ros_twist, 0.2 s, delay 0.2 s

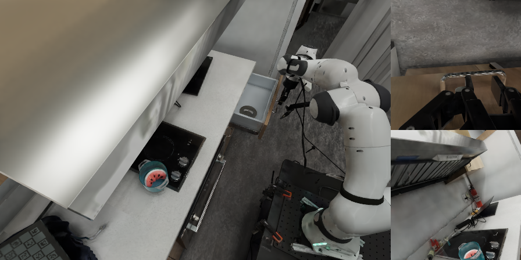R 306 -635 128, 4 19 -98, -3 98 19, 30. Camera 410 357 1065, 24 -51 -83, -90 -43 0

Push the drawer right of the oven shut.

twist: {linear: {x: 0.002, y: -0.001, z: 0.001}, angular: {x: 0.00, y: -0.05, z: -0.01}}
gripper: {position: 0.030}
